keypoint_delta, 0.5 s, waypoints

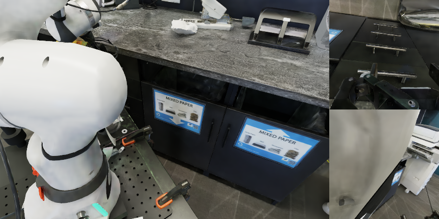R -321 476 811, 8 97 24, -95 1 31, 88. Camera 436, 0 70 71, 100 0 0

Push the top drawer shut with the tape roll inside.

done
